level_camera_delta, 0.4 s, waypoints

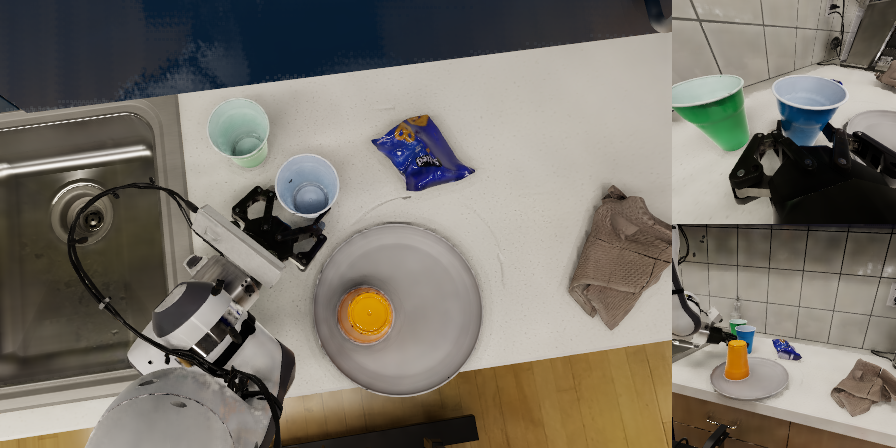R -44 857 198, 57 32 75, 80 0 -60, 70. Camera 907, 0 98 18, 100 0 0

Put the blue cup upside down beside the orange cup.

R498506510498500502501
